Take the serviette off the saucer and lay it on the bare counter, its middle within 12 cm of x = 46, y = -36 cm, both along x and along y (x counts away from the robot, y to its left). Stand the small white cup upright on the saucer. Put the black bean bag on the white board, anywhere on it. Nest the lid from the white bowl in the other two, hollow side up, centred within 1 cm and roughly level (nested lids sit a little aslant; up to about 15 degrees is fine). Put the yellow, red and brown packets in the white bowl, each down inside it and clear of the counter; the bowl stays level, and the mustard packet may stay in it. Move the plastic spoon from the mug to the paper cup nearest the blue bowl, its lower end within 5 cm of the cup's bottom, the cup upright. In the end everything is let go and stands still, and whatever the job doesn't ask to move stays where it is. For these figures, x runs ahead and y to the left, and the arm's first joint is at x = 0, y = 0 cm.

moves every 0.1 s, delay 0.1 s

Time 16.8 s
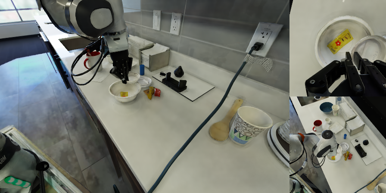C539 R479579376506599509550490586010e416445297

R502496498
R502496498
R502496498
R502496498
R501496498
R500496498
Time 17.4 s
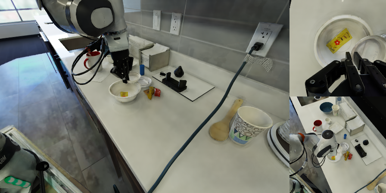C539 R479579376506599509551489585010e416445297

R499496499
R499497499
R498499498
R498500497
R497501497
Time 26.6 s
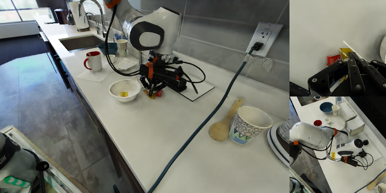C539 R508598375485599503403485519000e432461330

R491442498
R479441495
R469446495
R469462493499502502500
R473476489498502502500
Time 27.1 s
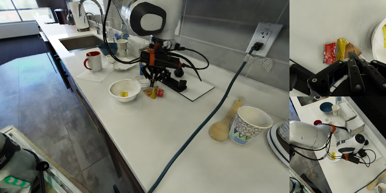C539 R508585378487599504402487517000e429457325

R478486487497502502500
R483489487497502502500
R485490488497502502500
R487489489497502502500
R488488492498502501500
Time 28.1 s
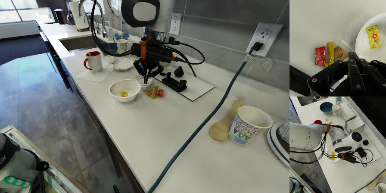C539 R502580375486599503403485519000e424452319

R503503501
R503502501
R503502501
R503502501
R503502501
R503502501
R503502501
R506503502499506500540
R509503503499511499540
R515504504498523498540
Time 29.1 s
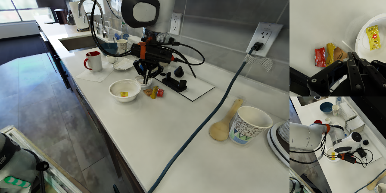C539 R502580374485599502403485521006e425453319

R519506506498533498540
R524507508498541497540
R525509510498545496540
R526509511497547496540
R526510512497548496538
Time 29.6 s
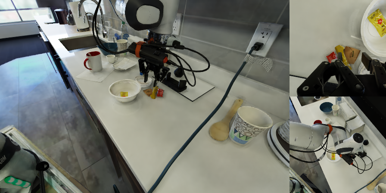C539 R508582374489599502421490561047e426454322

R527510512497548496529
R528510512498548495521
R528510511497548495514
R528510511497549495505
R527510510498547496500
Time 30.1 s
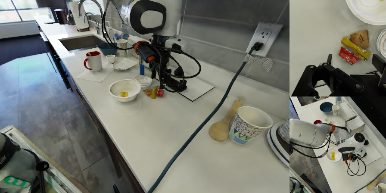C539 R516584375495600501470497595080e427458328

R526510510498544496500
R522509509498536496500
R518507508499528497500
R512505507500518498500
R508503506501511499500
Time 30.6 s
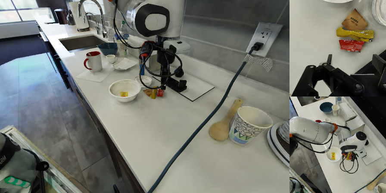C539 R523587377499600498516502599080e427463335

R505502504501506499500
R503501504502503500500
R502501503502502500500
R501501503
R501501503
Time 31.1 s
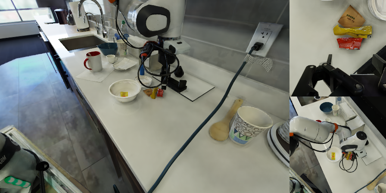C539 R524587377500600498522502598080e428464337

R501501502
R501501502
hold
hold
hold
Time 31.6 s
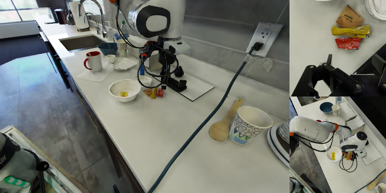C539 R524587378500600499523501597080e428465337

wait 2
R497509499
R493518499500497500500
R491528499500496500500
R488534499500496500500
R490534499500497500500
R493531499
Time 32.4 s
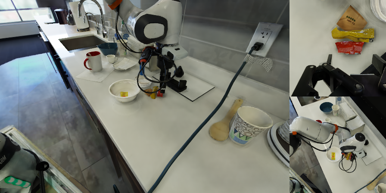C539 R523594378500600498521502598080e428467340

R496523499
R498517499
R498509499
R498505500
R498502500502499501460
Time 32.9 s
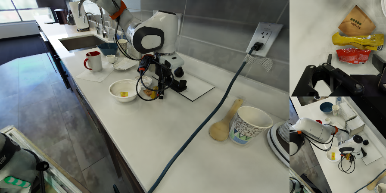C539 R522601378501600497520503598080e429470343

R498501501502499501460
R498501501502499501460
R498501501502499501460
R497500500502500501460
R496502497501500501460
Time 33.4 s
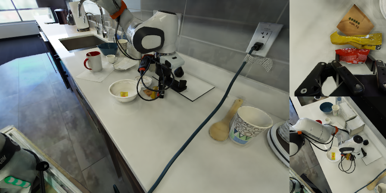C539 R522601379501600498519502598052e429470342

R500488497501500501460
R503475496500500501460
R495452496
R486431497
R471433497
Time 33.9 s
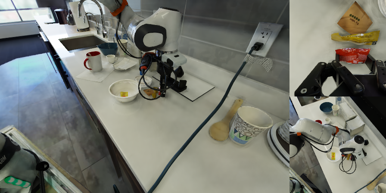C539 R524597378501600499519500598052e429468340

R459444497
R461466495499502502490
R470482493498502502490
R482492491498503502490
R490495491497503501490
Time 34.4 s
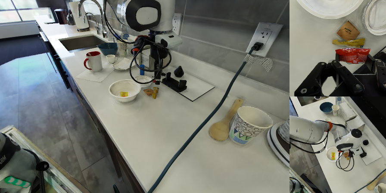C539 R516582379501600501517499599052e423458330

R494494492497503501490
R495493494497503500490
R495493497
R495494498
R496496499
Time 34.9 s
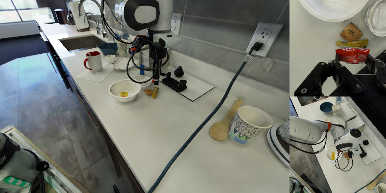C539 R514581378501600499519501598052e422457330

R499498499
hold
hold
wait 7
R488500500500499500490
R476500499
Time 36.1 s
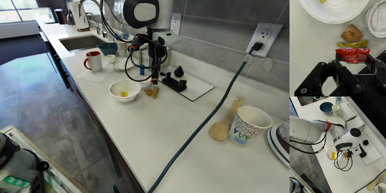C539 R514580377500600498520501598052e421456328

R451498497501497500490
R431495496502496500490
R420493496503496499490
R415493495505496500490
R425505496506497500490
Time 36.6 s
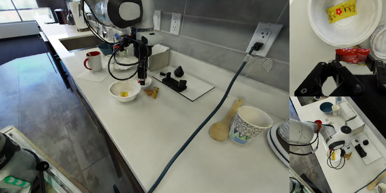C539 R496580376501600493515506599052e416451321

R436516496507498501490
R458528497506499501490
R476536498505500500490
R490536501504501499490
R499535503
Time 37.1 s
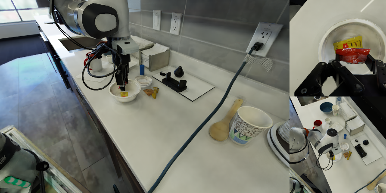C539 R476587374498600497513503599052e414447310

R506529503
R509524502
R510516502
R510509502
R510505503502499498514
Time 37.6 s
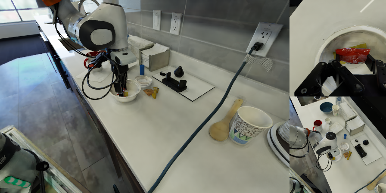C539 R474596374498600497513503599052e413449318

R510502504502499498514
R510502505502499498514
R509502505502499498509
R508489504
R506477502
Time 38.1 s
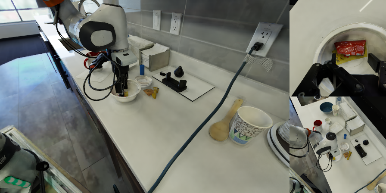C539 R475596375499600499513501599066e413449318

R512459504500495499474
R515445504500492501474
R519450506500480503476
R522462506500469503485
R529480505499459502494
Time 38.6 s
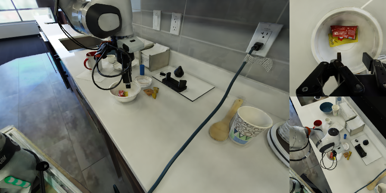C539 R483584378502600500498500600043e414448313

R536495505498454501500
R540504508497453501500
R544509511496452501500
R546512513495452500500
R547512514495451500500
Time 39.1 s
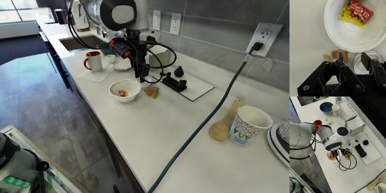C539 R497580381502600503444499583040e417450318

R545511515496453501500
R543510515497455501500
R535507513497464502500
R528505510498472502500
R516502508498483502500
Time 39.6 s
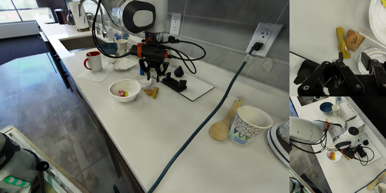C539 R513584385502600501409502541040e424458329

R508500506498490502500
R502499504499495502500
R499498503
R498497501
R498497500
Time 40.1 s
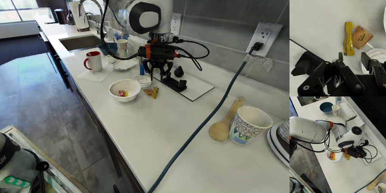C539 R516585387502600501404502530040e427460332

R499497500
R500498500
hold
hold
hold
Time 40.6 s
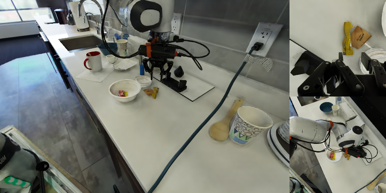C539 R516584387500600500404500529040e428460331

hold
R499508490501499504492
R499515480502497509492
R499524473503496513494
R500530470504495515500
R500531479503496510500
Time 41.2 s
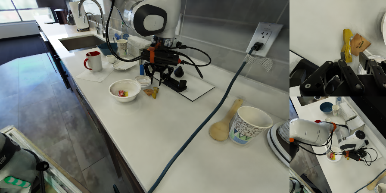C539 R515589381491600502404491526032e431462331

R499530489501497505500
R497525499
R496519504
R499512505
R503507503
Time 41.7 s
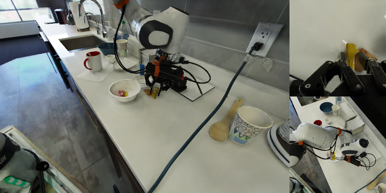C539 R513598377482598503404482523032e436465332

R505504501
R506502501
R506502501501501497468
R506502501501501497468
R505502500501501497470
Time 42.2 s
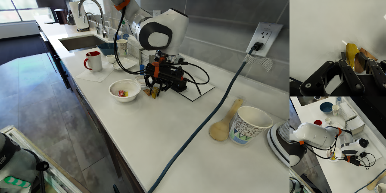C539 R513599377482598503404482523026e436466333

R504502500501500498479
R501502499500500499487
R500502499500500499487
R501490498500500500487
R503478498
